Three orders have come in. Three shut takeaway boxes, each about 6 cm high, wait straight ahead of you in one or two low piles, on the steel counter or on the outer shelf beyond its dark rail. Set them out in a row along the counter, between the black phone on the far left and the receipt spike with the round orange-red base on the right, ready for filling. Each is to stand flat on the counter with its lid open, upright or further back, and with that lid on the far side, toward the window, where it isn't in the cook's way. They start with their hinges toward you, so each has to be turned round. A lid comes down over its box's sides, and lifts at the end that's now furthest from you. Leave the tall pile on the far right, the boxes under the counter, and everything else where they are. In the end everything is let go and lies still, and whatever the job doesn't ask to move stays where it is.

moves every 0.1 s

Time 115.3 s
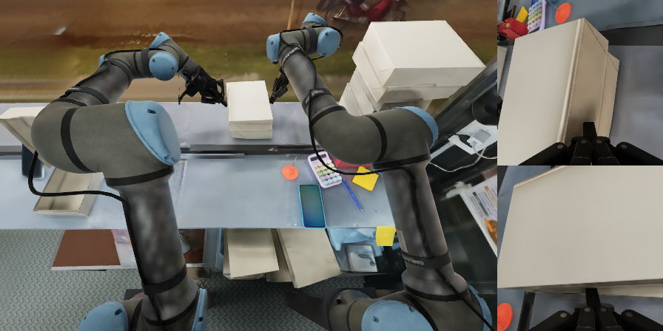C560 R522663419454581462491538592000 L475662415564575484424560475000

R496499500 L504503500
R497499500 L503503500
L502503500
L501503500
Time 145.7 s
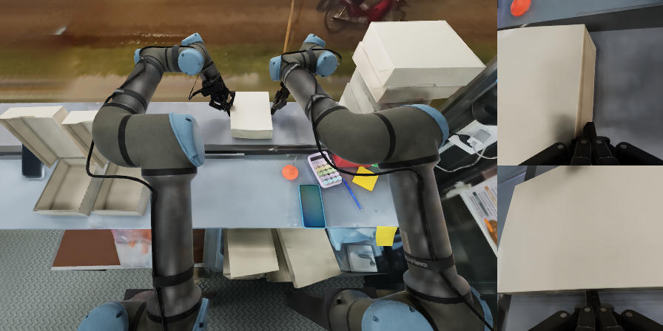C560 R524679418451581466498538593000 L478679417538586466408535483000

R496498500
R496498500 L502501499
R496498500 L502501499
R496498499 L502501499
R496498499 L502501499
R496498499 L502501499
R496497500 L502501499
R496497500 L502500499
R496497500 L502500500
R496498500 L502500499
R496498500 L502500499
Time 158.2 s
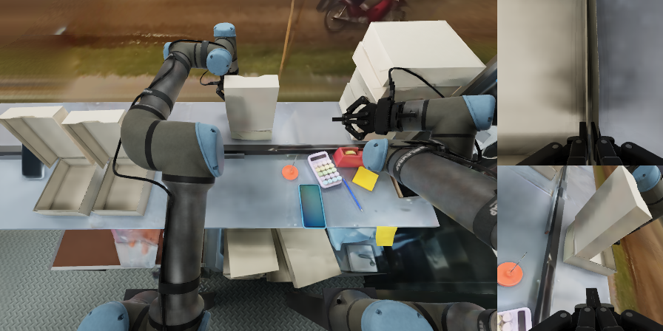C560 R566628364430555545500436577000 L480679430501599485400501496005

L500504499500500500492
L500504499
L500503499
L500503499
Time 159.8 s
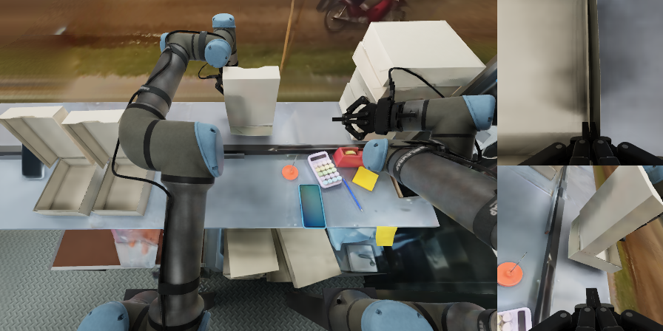C560 R566628364430555545500436577000 L480671429501599485400501496002

hold
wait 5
L492499489500494500498
L484499477500488500498
L472499456500477500498
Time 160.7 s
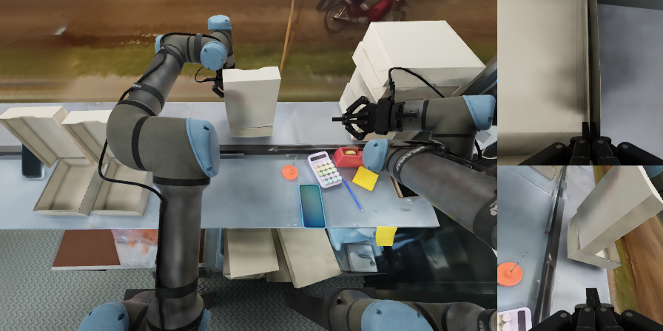C560 R566628364430555545500436577000 L477671426502599485401501490002

L467500443500471500498
L464500433500466500498
L467499433500467500498
L471500432500467500498
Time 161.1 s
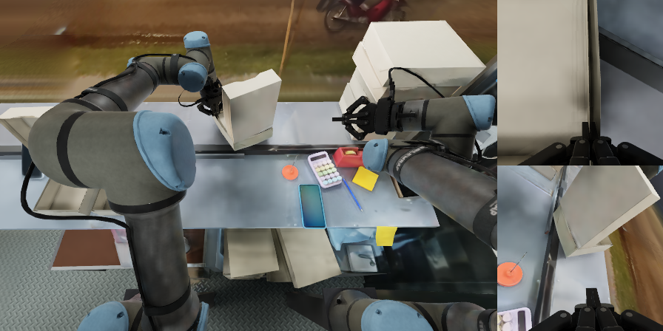C560 R566628364430555545500436577000 L463671400508599488415500448002

L473499431500467500498
L477500430500466500498
L480500431500466500498
L484501432500467500498
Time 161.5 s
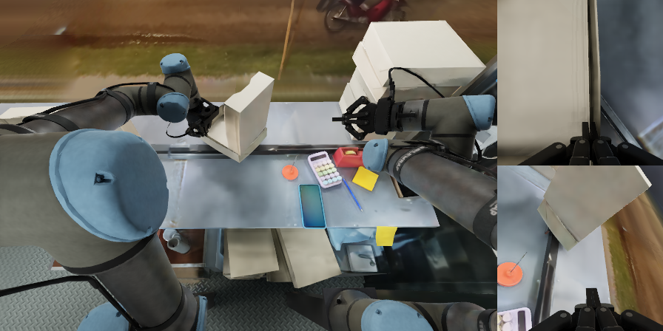C560 R566628364430555545500436577000 L455671375512599493445501417002

L486501433500467500498
L490501436500467500498
L492502438500467500498
L495502442500467500498
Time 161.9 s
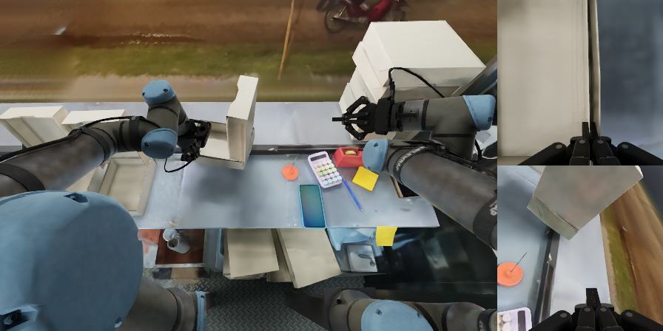C560 R566628364430555545500436577000 L451671351514599498484501401002

L497503444500467500498
L501503450500466500498
L503503453500466500498
L505504458500466500498
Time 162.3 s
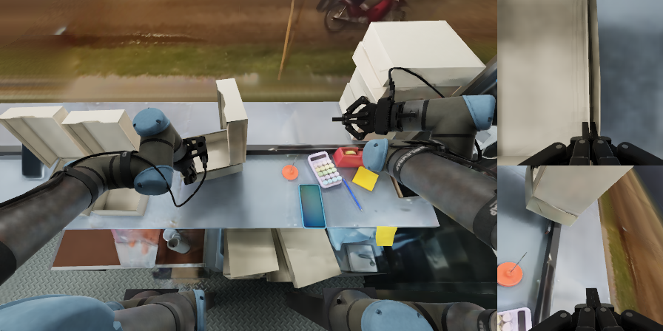C560 R566628364430555545500436577000 L451671333513599505527501404002

L506504461500467500498
L508504466500467500498
L508504469500467500498
L508505473500467500498
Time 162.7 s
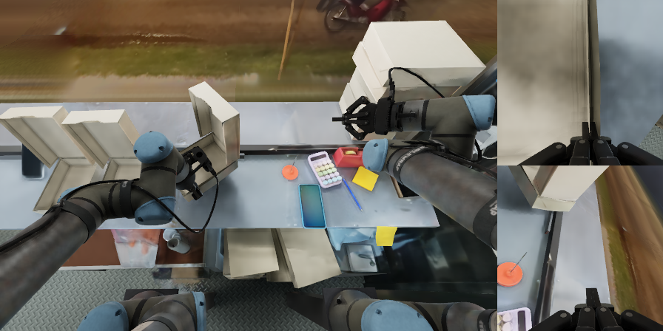C560 R566628364430555545500436577000 L453673320510599510565501424002

L508506476500467499498
L508505481500467499498
L508505483499467500498
L507505488499467500498
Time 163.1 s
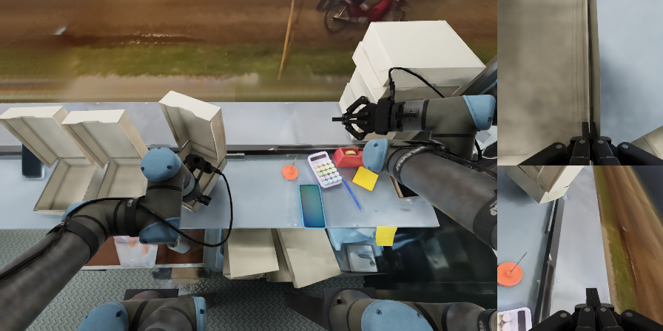C560 R566628364430555545500436577000 L456674314506599514591501458002

L506506491499467500498
L501508498500469500498
L498511501500472500498
L486521508500482500498
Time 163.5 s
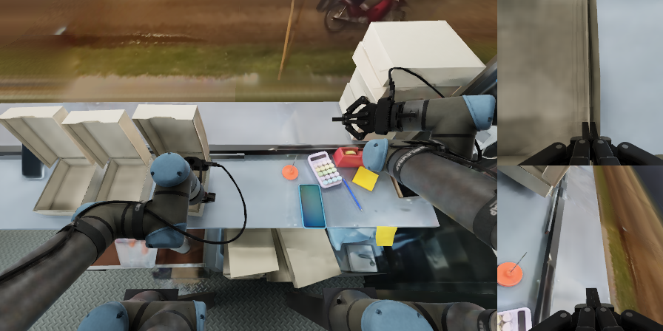C560 R566628364430555545500436577000 L456677313500599515600501495002

L477528512499490500498
L479527510499497500498
L490520505
L499513500
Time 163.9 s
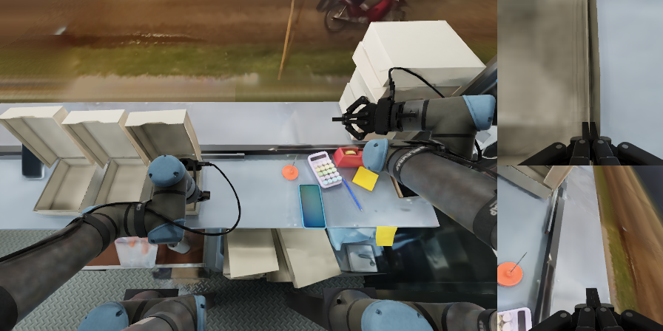C560 R566628364430555545500436577000 L450685317499599515600501500002

L499511499
L500507498499500500528
L500505498499500500528
L501502499499500500527
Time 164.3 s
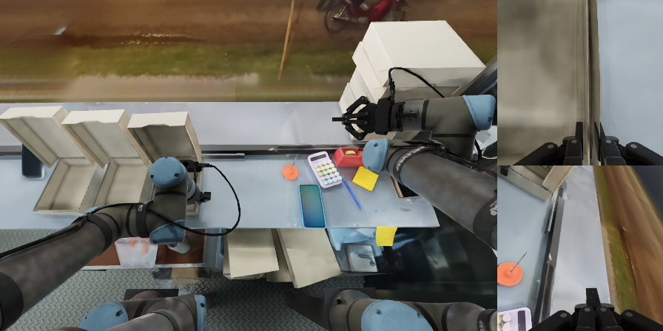C560 R566628364430555545500436577000 L450687317499599515600501500016

L501502499500500500514
L500502499
L500502498
hold
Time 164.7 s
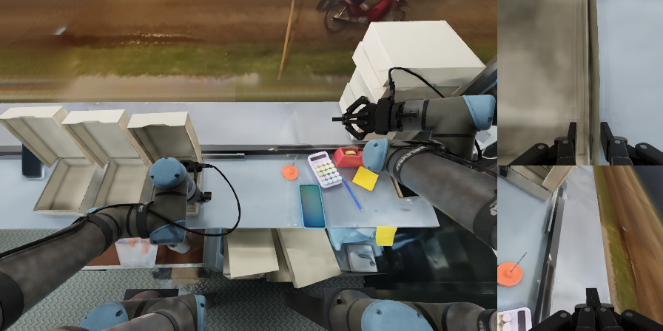C560 R566628364430555545500436577000 L450687317499599515600501500030

hold
hold
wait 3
R501498500500500500514 L500489500
R503496500500500500511 L500478500
